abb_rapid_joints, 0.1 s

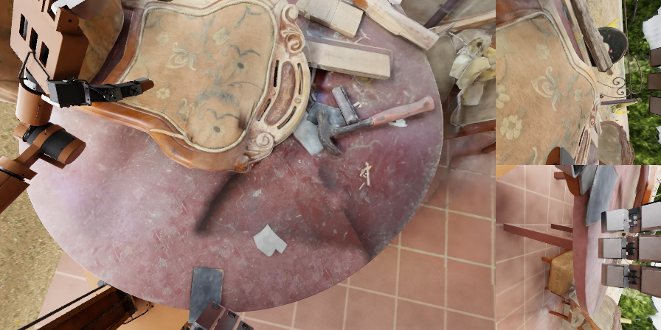R joints 77 -79 -105 -63 -19 -84 9, 239 -109 7, 43 30 -85, -90 18 -39, 42, tips -134 -52 132, -142 -102 130, -118 -128 128, -96 -155 115. L joints -54 -107 -121 114 -157 -63 -27, 402 435 190, 55 4 -83, 53 75 39, 121, tips -132 38 143, -216 178 107, -191 209 105, -161 233 94. Camera 433 63 565, 11 18 -98, 87 -50 1
T_ROB_R: MoveAbsJ [76.6,-79.3,-105.0,-63.1,-19.2,-84.4,8.9], vmax, fine, tool0;
T_ROB_R: g_MoveTo 42.4;
T_ROB_R: Set_thumb [-134.2,-52.3,131.6];
T_ROB_R: Set_index [-142.3,-101.9,130.5];
T_ROB_R: Set_middle [-117.9,-128.4,128.3];
T_ROB_R: Set_ring [-96.5,-154.8,115.5];
T_ROB_L: MoveAbsJ [-54.3,-107.1,-120.6,113.6,-157.0,-62.8,-27.4], vmax, fine, tool0;
T_ROB_L: g_MoveTo 121.0;
T_ROB_L: Set_thumb [-131.5,37.6,143.1];
T_ROB_L: Set_index [-216.5,178.0,106.5];
T_ROB_L: Set_middle [-191.1,208.5,105.3];
T_ROB_L: Set_ring [-161.2,232.6,93.6];

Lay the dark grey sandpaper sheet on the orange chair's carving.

T_ROB_R: MoveAbsJ [76.7,-79.2,-105.0,-63.1,-19.2,-84.3,9.0], vmax, fine, tool0;
T_ROB_R: g_MoveTo 28.9;
T_ROB_R: Set_thumb [-134.7,-55.4,128.6];
T_ROB_R: Set_index [-133.4,-93.6,124.1];
T_ROB_R: Set_middle [-105.2,-117.0,124.4];
T_ROB_R: Set_ring [-84.5,-143.2,111.9];
T_ROB_L: Set_thumb [-131.5,37.5,143.2];
T_ROB_L: Set_index [-215.8,177.5,107.2];
T_ROB_L: Set_middle [-190.7,208.3,105.6];
T_ROB_L: Set_ring [-160.4,231.9,94.4];
